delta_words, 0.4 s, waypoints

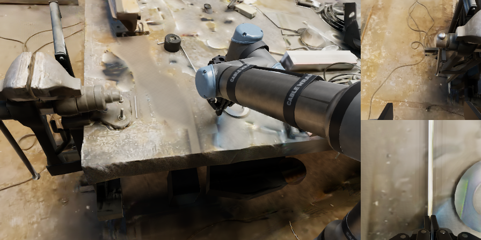R 239 682 549, 2 100 -6, 94 0 33, 5. L -454 337 169, -16 88 45, 95 0 33, 88. Camera 712, 12 80 58, 99 -15 0

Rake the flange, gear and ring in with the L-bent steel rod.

R right 12 near 34 close 5
